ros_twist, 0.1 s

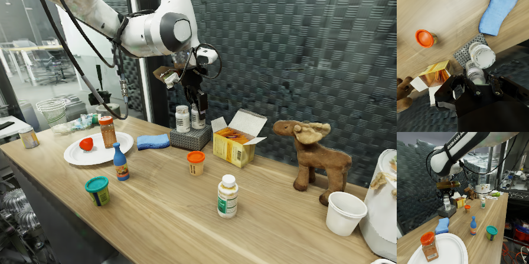R 794 120 110, 15 -6 -99, 38 93 0, 47. Camera 317 -328 373, 65 62 -45, 68 -73 -2

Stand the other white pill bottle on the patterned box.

twist: {linear: {x: 0.000, y: -0.003, z: -0.001}, angular: {x: 0.00, y: 0.00, z: 0.00}}
gripper: {position: 0.007}
